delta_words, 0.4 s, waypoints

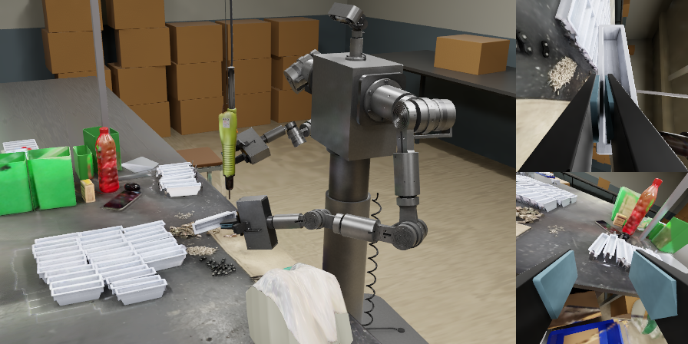R -117 737 2173, -87 37 -32, -44 -29 85, 52. L -95 751 1599, -87 24 43, -22 -97 11, 4. Camera 871, 0 34 94, 100 0 0

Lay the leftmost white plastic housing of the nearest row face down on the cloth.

R right 0 tipaway 0 close 1 L right 64 down 2 away 14 tipaway 16 cw 4 tipleft 9 close 4
